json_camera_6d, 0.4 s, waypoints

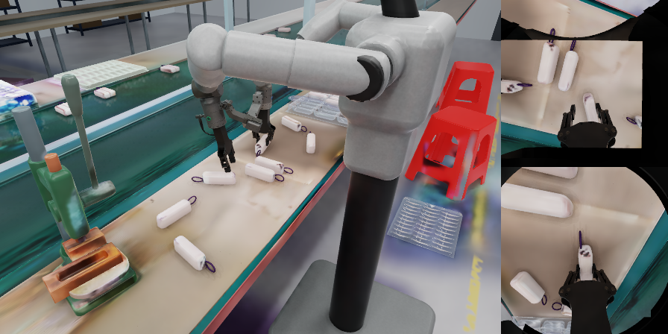R 46 -95 1322, 1 85 52, -93 -19 32, 28. L -65 -10 1116, 23 85 47, -20 52 -83, 52. Camera 640, -2 -85 -52
{"right": {"position": [0.046, -0.095, 1.322], "rotation": [-0.367, 0.484, -0.794, -0.930, -0.186, 0.316], "gripper": 0.028}, "left": {"position": [-0.065, -0.010, 1.116], "rotation": [0.951, -0.097, -0.294, -0.205, 0.517, -0.831], "gripper": 0.052}}

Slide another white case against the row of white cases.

{"right": {"position": [0.075, -0.091, 1.315], "rotation": [0.062, 0.518, -0.853, -0.998, 0.049, -0.043], "gripper": 0.022}, "left": {"position": [-0.094, -0.005, 1.112], "rotation": [0.950, -0.204, -0.238, -0.099, 0.526, -0.845], "gripper": 0.052}}
